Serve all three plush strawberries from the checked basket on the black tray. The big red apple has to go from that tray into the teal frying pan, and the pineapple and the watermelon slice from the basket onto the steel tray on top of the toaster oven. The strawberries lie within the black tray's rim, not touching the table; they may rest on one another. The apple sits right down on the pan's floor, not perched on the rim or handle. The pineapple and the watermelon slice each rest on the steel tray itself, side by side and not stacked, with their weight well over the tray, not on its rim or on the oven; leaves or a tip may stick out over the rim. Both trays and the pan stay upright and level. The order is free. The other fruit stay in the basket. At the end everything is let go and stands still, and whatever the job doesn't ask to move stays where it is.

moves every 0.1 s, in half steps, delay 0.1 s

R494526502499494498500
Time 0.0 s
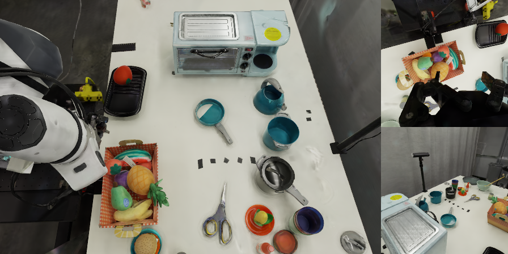C564 R448655307496596529522473594088e344555331

R490550503496488495500
R481592505494478492488
R471624505491470489488
R466640506489466489483
R464640505489464489493
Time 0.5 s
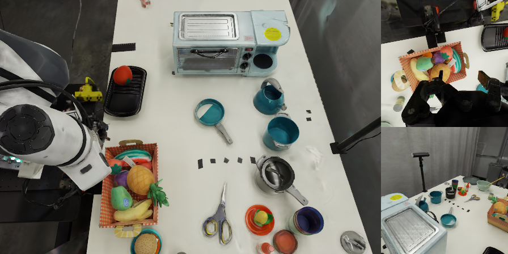C564 R446668308497596526512474596077e345555331

R470614503490470490490
R477586500493474490500
R488548497495484494500
R496522495496490495500
R501506494498494497500
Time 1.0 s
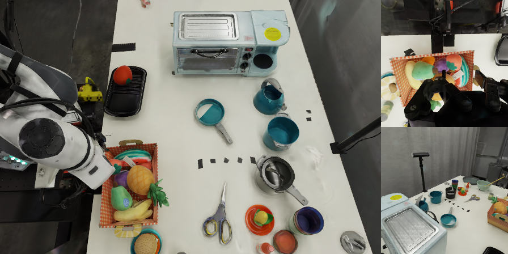C564 R441686310498598522497478598066e350555329

R501500494498494497500
R501500494498494497500
R501500494
R499500496
hold
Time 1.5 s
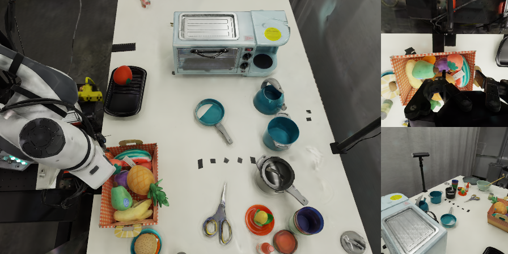C564 R441687309498598521495479598066e350555329

hold
hold
hold
hold
hold
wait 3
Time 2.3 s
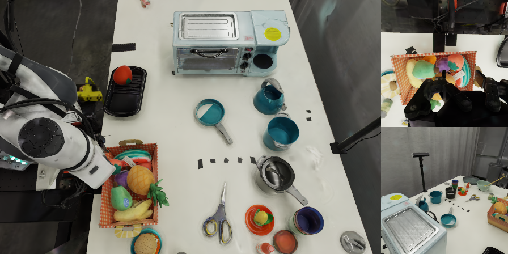C564 R441687309499598520494479598066e350555329

hold
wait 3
R499528506
R500556513
R499590518
R501612524
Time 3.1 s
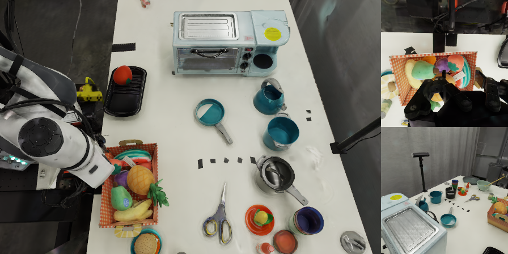C564 R441690310500598520493480598066e351555329

R503608520
R504596512
R506576505
R507564502
R507542500
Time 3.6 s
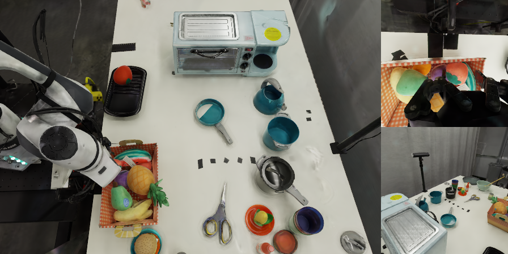C564 R440706314499598520493480598066e366555329

R509526496
R511514494
R514508495
R514506495
R513506497
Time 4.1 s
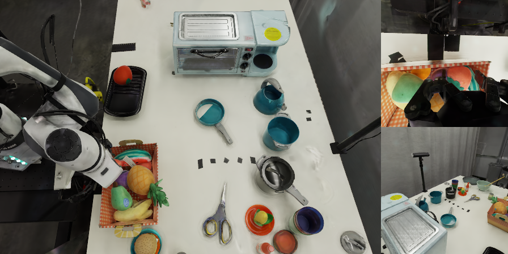C564 R439709314499598520493480598066e372555330

R510506497501502502460
R508506497501500502460
R503504498501500502460
R500502500501500502460
R498500501501500502460
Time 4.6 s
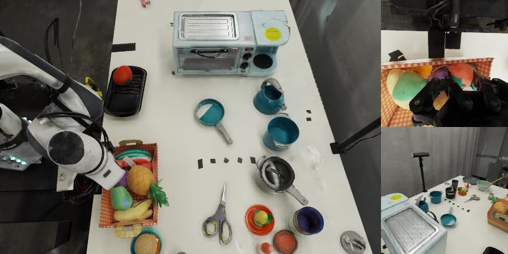C564 R441710314499598520494480598043e374556330

R498498504500500500460
R498498504500500500460
R498498504500500500460
R498498504
R498498504
R497498502
R497498502
R497498502
R497498502
R497498502
R497498502
R497498502
R497498502
R498496501
R498498501
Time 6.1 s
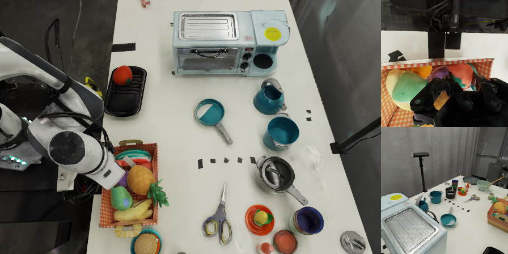C564 R441710314499598520493480598041e374556330

hold
hold
hold
hold
hold
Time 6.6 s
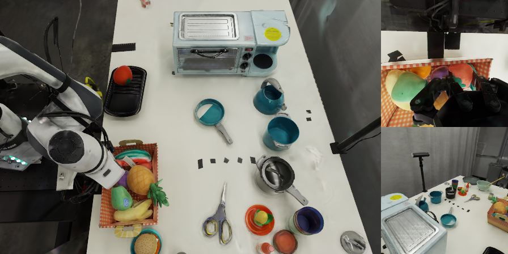C564 R441710314499598520494479598041e373556330

R501470502500498500490
R501442504
R497412545497482500490
R493392586496470498490
R488386623493460498490
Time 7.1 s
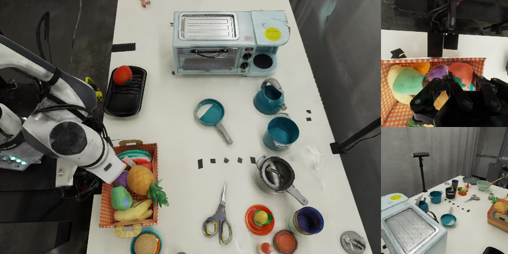C564 R441704317495598518488482598041e366555329

R481390643492456496490
R475428652490454497490
R476464659490452500490
R473518659488450501490
R478558655488450504490
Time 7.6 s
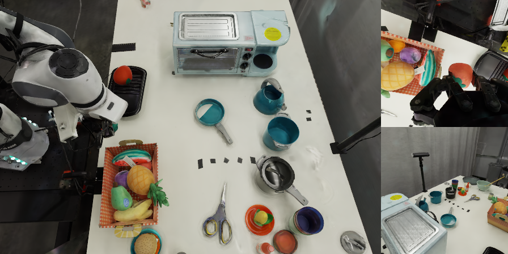C564 R438688344493599510460488591041e347555332

R481588650488450504490
R490606648489452506490
R495618648489452506490
R497622648490454507490
R504622628492460506490
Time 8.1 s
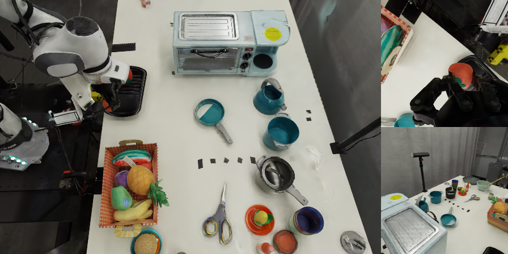C564 R433701370492600499434496575041e360554338

R509622607492468506490
R513614570495480506490
R516606543499490506490
R515590526501496504490
R513578517
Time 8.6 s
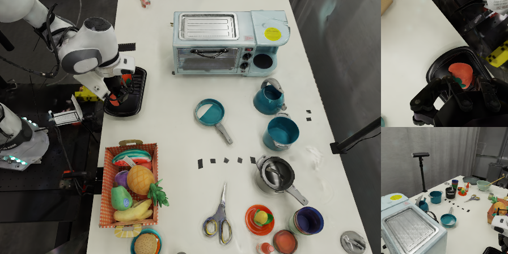C564 R432718384490599493422497563041e381559351

R513554513
R513536510
R513522507
R515516506
R512514506
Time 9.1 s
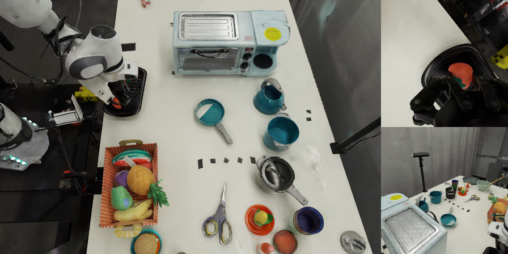C564 R432725386489599493422496563041e389563355

R508514504
R505512504
R501508502
R500504503
hold
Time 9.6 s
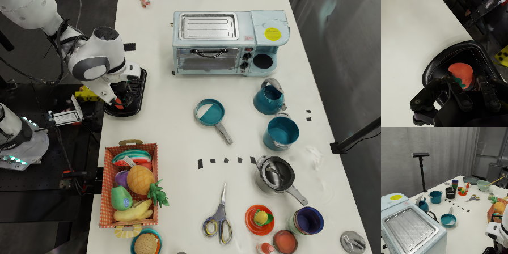C564 R434726386489599493422496563041e391564356

hold
R499496498
R500496497
R499496498
R499496498
R499496498
R499496498
R499496498
R499496498500500500526
R499494498500500500526
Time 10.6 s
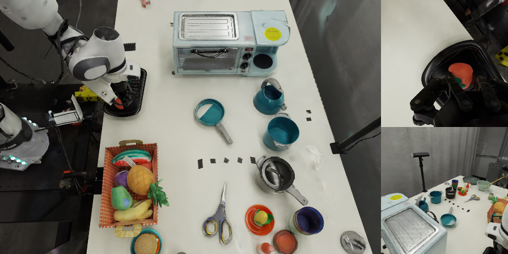C564 R434727386489599493422496563041e392564357

R499494498500500500526
R499492498500500500519
R500472500500500500510
R500450503
R495430536502500499506
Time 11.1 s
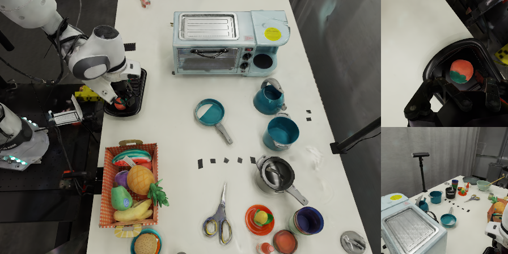C564 R435725387490599494422496563066e390563356

R490416573502500496507
R482414612505500494513
R477420638507502492507
R477432641507504492511
R479444634506506495506
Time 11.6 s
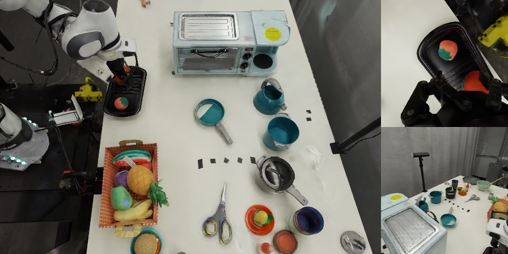C564 R435711402497600497420500560080e380559354

R485460605505506496509
R489472581503506500505
R494486548501506502500
R494496525498506504500
R494502512498506504500
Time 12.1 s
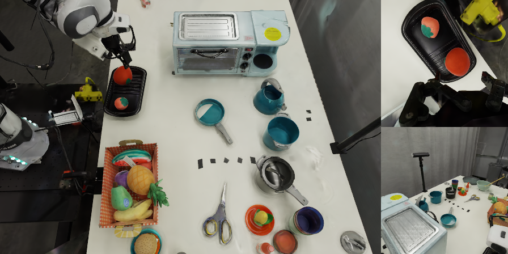C564 R433703419502600501420501560088e376558355

R492504509496506505500
R492504509496506505500
R492504509498504504500
R494504509
R496506508
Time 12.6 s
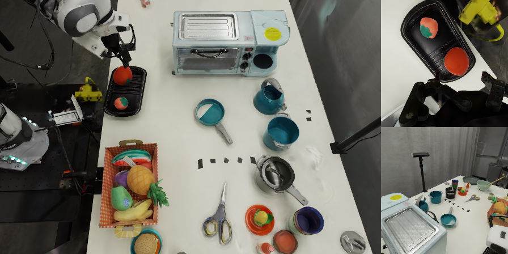C564 R433703420501600500421501561088e376558355

R498506504
R500506503
R501504502
hold
hold
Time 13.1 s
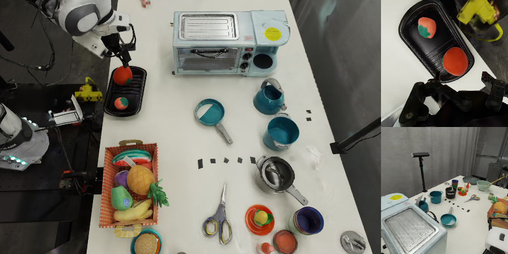C564 R432704420500600500421500562088e377558356

hold
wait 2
R500526497
R499552496
R501582494
R502604493
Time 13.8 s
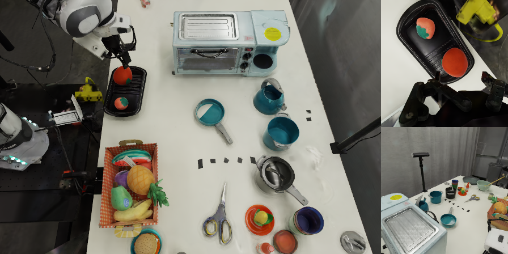C564 R432707420499600500422499562088e379560357

R504600492
R507586492
R508566497
R510552503
R509532506
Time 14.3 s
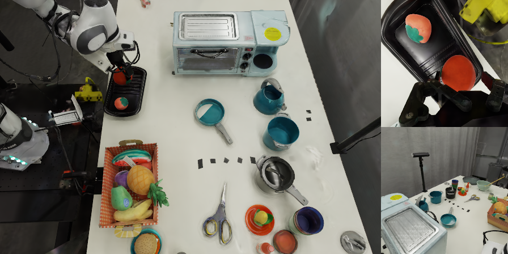C564 R431722419498600500422498563088e389565364

R508518507
R506508505
R508504504
R507502502501498494500
R504502502
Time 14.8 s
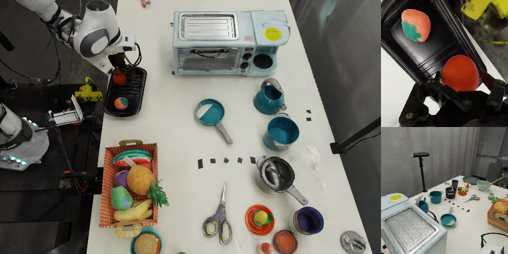C564 R432725419499600500422499562088e392567366

hold
hold
R499502498500500500460
R500502497500500500460
R500500497500500500460
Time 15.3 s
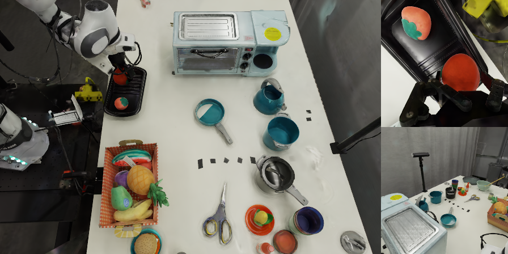C564 R432725420500600500422500562081e391568367

R499500498500500500460
R499500498500500500460
R499500498500500500460
R499500498500500500460
hold
